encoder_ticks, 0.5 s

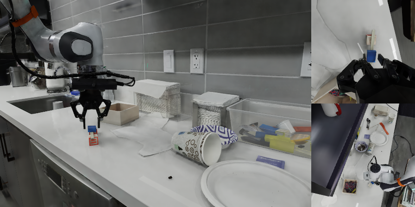R joints 18 -1 3 -142 5 139 -52, 422 176 50, -7 2 -100, -93 36 7, 46. Camera 140 -523 288, 63 75 -22, 76 -65 -3
2258,2035,2083,432,2108,3627,1460,46

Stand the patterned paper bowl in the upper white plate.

2254,1970,2079,459,2103,3533,1462,46
